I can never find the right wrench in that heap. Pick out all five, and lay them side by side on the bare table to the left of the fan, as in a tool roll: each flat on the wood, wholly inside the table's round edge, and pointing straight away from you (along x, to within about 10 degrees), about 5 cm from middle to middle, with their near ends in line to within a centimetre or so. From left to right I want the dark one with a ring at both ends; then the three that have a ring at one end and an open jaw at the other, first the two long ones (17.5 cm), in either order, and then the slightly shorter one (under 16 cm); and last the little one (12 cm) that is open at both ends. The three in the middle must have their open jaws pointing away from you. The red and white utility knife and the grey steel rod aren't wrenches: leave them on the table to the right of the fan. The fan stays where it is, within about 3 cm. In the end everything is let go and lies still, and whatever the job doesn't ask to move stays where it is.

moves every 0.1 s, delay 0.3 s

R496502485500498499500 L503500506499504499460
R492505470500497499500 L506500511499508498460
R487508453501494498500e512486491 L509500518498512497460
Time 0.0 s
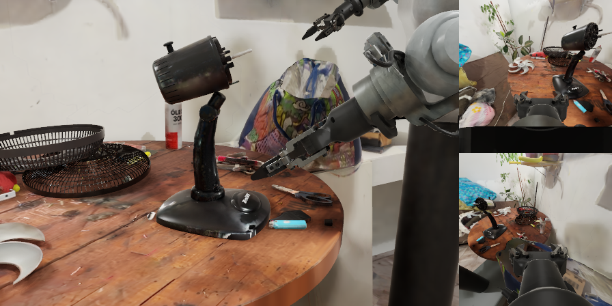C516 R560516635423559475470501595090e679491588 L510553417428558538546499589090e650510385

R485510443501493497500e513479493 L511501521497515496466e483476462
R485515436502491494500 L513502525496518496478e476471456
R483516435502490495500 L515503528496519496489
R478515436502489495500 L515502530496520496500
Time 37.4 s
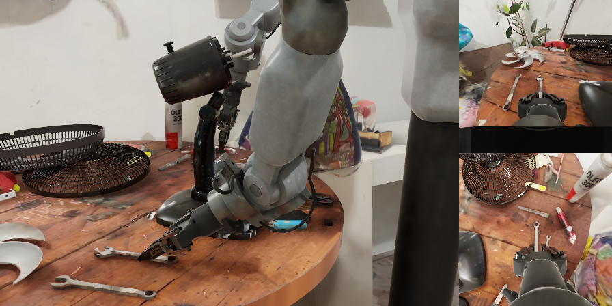C516 R493589570483598504525500597022e563454603 L459601439420557518522500598013e524479377

R498517499 L507473499
R498513498e498513499 L512472499e508479487
R498506498500499500478e502510502 L514477500e508482488
R501502499499500500478 L514481500
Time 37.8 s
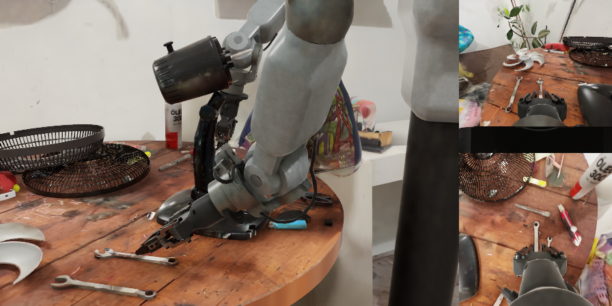C516 R492597570484599505526500597022e560458602 L460595438420557518522500598025e525476375

R500500500500501500488 L509490500
R500500499500500500489 L504497501
R499500498500500500489
R499500498
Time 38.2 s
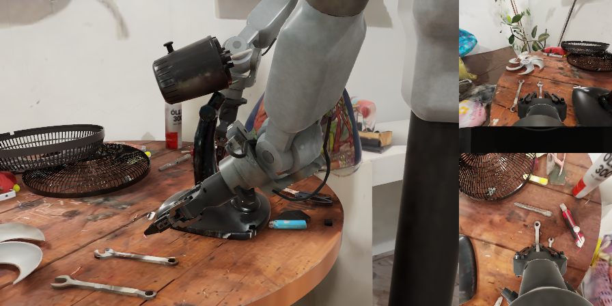C516 R492600570484599504526500597012e560462602 L464587437420557518522500598025e528470370

hold
hold
hold
hold
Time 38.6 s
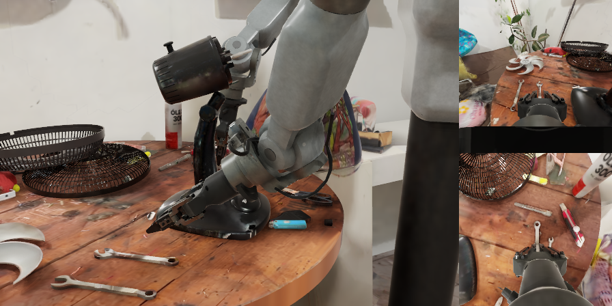C516 R492600570484599505526500597012e560461602 L465586437420557518522500598025e529469369

R501485499500499500490 L513494501500507499500
R502470499 L526487503500514497500
R504451496500495502490 L541481505499520495500
R509440492500492503490 L549475511498525495500
R523443483500484504490 L553475514498527495500
R534451477500477505490 L553474518498528495500
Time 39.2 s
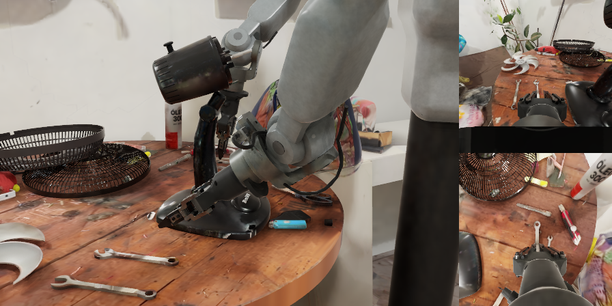C516 R493592569485599505523499597012e563457603 L472583438426560530537500593025e537466363

R547471470499473505490 L550475522497528496500e583526471
R550485467498471506490 L546475526497528497500
R553498463497470505490e531493512 L541476528496527498500
R549502461497470505490e521490506 L542480533496528498500e497500501
